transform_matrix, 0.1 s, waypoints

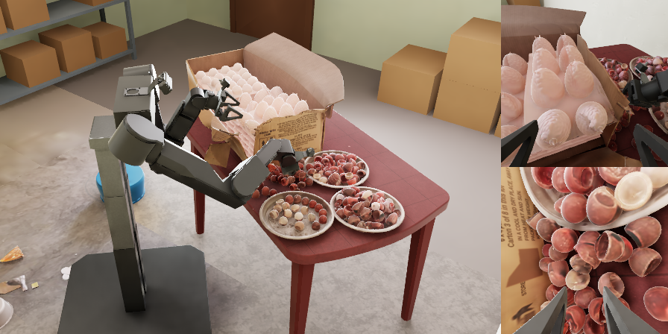R 550 101 59, 26 47 -84, 12 -88 -45, 37. L 360 240 264, 93 1 -37, 0 -100 -1, 99. Camera 172 -1542 1217, 11 82 -56, 99 -13 0
right matrix: 0.958 0.122 0.260 0.550 -0.015 -0.882 0.470 0.101 0.287 -0.454 -0.843 0.059; gripper: 0.037
left matrix: 0.373 0.005 0.928 0.360 -0.006 -1.000 0.007 0.240 0.928 -0.008 -0.373 0.264; gripper: 0.099

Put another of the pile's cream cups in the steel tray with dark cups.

right matrix: 0.960 0.130 0.249 0.543 -0.005 -0.878 0.479 0.110 0.281 -0.461 -0.842 0.056; gripper: 0.038
